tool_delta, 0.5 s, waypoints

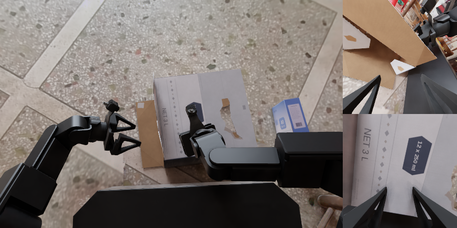R 100 780 117, -9 96 28, 94 -1 33, 56. L -88 770 120, 92 40 -3, 27 -67 -70, 87. Camera 950, 3 97 24, 100 -4 0

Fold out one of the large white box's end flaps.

R491494500502498500501 L484486528490506538507
